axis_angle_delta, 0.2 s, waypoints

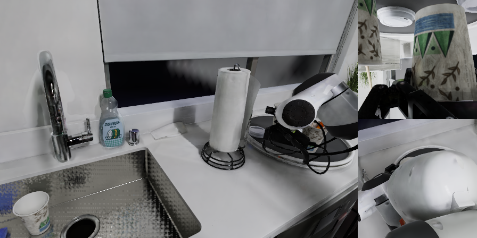R 652 -117 150, 64 -69 -35, 74 67 2, 78. Camera 134 561 449, 83 -35 -42, -37 -93 5

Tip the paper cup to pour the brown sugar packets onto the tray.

position: 0.9 -0.8 2.1; rotation: 0.14 0.98 -0.11 1.1; gripper: 7.8
